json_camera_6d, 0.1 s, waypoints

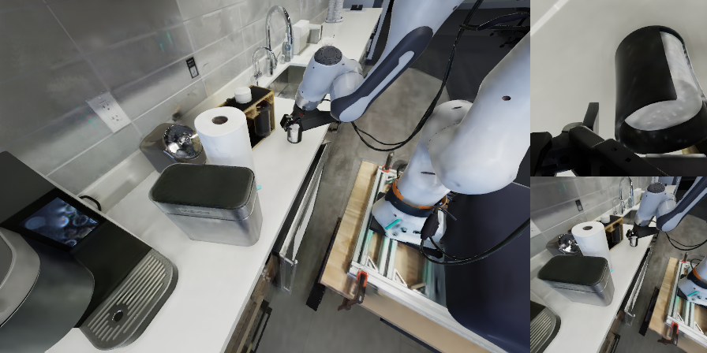R 129 -218 806, -10 30 95, -92 34 -20, 85. Camera 539, -8 -64 -76
{"arm": {"position": [0.129, -0.218, 0.806], "rotation": [0.383, 0.892, -0.239, -0.918, 0.339, -0.205], "gripper": 0.085}}

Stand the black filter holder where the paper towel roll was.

{"arm": {"position": [0.129, -0.225, 0.793], "rotation": [0.385, 0.891, -0.240, -0.918, 0.344, -0.198], "gripper": 0.085}}
